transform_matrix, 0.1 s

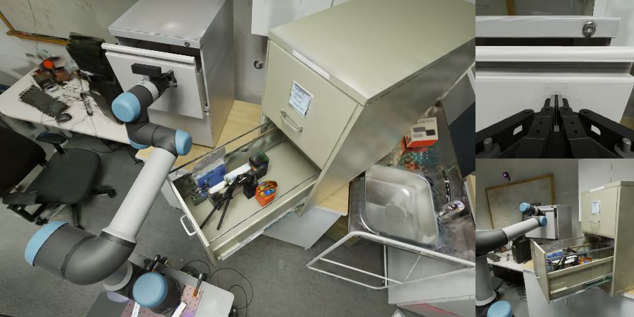R 661 163 590, 96 10 -26, 11 -99 1, 1. Camera 20 -354 1150, 53 20 -82, 35 -94 0
matrix: 0.262 0.106 0.959 0.661 0.033 -0.994 0.101 0.163 0.964 0.005 -0.264 0.590; gripper: 0.001

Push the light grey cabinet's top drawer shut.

matrix: 0.263 0.108 0.959 0.678 0.033 -0.994 0.103 0.166 0.964 0.004 -0.265 0.589; gripper: 0.000
